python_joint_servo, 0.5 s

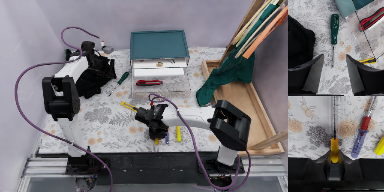R joints 64 104 65 -47 8 64, 133 -19 27, 17 0 -99, 1 -100 0, 18. L joints -1 118 94 -38 30 17, 469 224 104, 41 -51 -76, -50 -82 28, 52. Camera -129 20 853, 52 2 -85, 0 -100 -3
right.servo_j([1.117, 1.808, 1.136, -0.821, 0.147, 1.111])
right.gripper.move(0.018)
left.servo_j([-0.017, 2.057, 1.648, -0.671, 0.529, 0.305])
left.gripper.move(0.052)

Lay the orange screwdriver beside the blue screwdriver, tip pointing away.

right.servo_j([1.111, 1.787, 1.203, -0.885, 0.122, 0.952])
right.gripper.move(0.033)
left.gripper.move(0.053)
